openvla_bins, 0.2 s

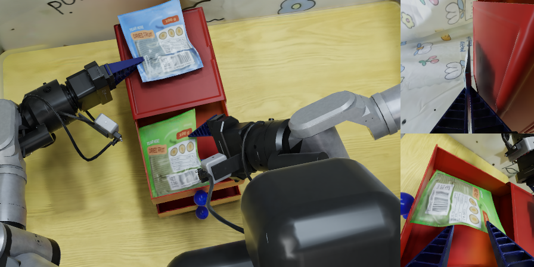R -6 30 1091, -74 9 67, -34 -91 -25, 55. L -118 -141 1092, 88 -43 18, -6 27 96, 6. Camera 1266, 0 -27 -96

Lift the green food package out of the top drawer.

123 130 128 133 128 108 138 128 128 128 128 128 128 0
